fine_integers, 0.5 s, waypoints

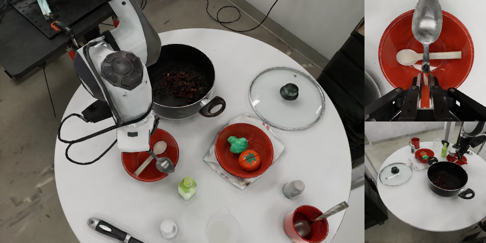R 599 -199 77, -4 -1 -100, 2 -100 1, 14. Camera 878 -336 774, -32 34 -89, 74 68 -1
59882,-19883,7667,31302,359,-578,1379

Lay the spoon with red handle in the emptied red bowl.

60346,-20063,7299,31442,230,-730,13
